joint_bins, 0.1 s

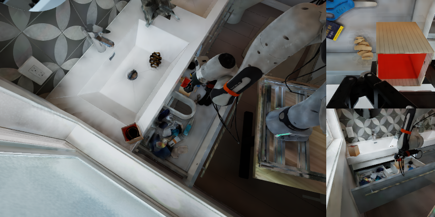R joints -12 27 0 -145 6 192 -2, 514 -120 -126, 33 -9 -94, 28 96 0, 72. Camera 554 326 751, 7 -29 -95, -97 -23 -1

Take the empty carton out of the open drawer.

128 128 128 128 127 128 128 210
